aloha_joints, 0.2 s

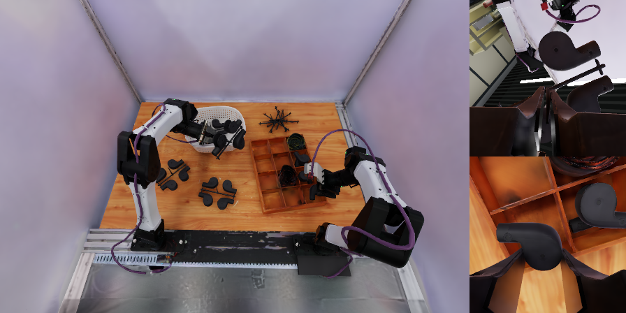R joints -19 75 46 -63 -30 -102, 201 -317 77, 12 49 -87, 99 -15 5, 40. L joints -13 118 99 -84 79 -48, 305 57 262, -27 -94 -19, 82 -33 46, 4. Camera -110 -2 853, 51 3 -86, 2 -100 -2
[-0.231, 2.060, 1.724, -1.466, 1.370, -0.835, 0.04, -0.331, 1.315, 0.811, -1.108, -0.524, -1.778, 0.45]

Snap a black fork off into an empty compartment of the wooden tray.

[-0.231, 2.059, 1.724, -1.466, 1.370, -0.835, 0.00, -0.320, 1.329, 0.792, -1.061, -0.531, -1.763, 0.00]
